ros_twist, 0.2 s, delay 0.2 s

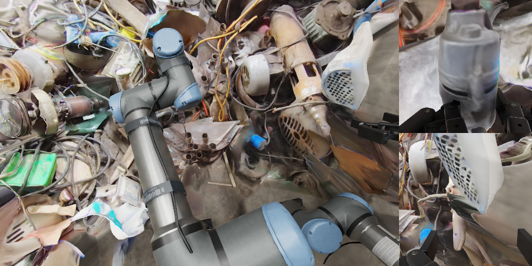R 374 -276 430, 44 -1 -90, -1 -100 0, 87. L 629 206 128, -7 2 -100, -3 100 2, 39. Camera 386 215 915, 7 -10 -99, -19 -98 9

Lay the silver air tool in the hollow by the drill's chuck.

right_twist: {linear: {x: 0.000, y: 0.000, z: 0.000}, angular: {x: 0.00, y: 0.00, z: 0.00}}
right_gripper: {position: 0.087}
left_twist: {linear: {x: 0.000, y: 0.000, z: -0.008}, angular: {x: 0.00, y: 0.00, z: 0.00}}
left_gripper: {position: 0.000}
